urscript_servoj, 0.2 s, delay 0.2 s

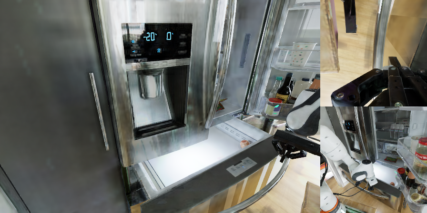R joints -25 -5 -17 -166 3 163 46, 266 -232 203, 4 -1 -100, 100 -1 4, 1. Camera 268 547 747, 65 -63 -43, -70 -71 -2
servoj([-0.4298, -0.0891, -0.2959, -2.9005, 0.0473, 2.8455, 0.8022])
rq_move(253)

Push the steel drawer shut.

servoj([-0.3705, 0.0590, -0.2599, -2.7205, 0.1753, 2.8232, 0.7825])
rq_move(254)
